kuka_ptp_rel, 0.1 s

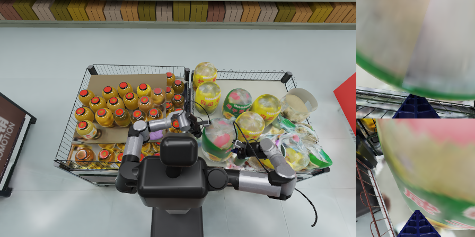R joints 64 -96 -38 -103 36 -53 -10, 244 -393 265, 23 58 -78, 93 -37 0, 0. L joints -84 19 -67 -78 77 58 96, 378 -193 258, 8 -56 -83, -99 -15 1, 0. Camera -184 -25 1480, 49 1 -87, 2 -100 0

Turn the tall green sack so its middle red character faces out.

R: PTP_REL {A1 0.18, A2 0.23, A3 -0.21, A4 -0.20, A5 0.18, A6 -0.03, A7 0.09}
L: PTP_REL {A1 -0.02, A2 -0.03, A3 0.04, A4 0.14, A5 0.06, A6 0.01, A7 0.13}
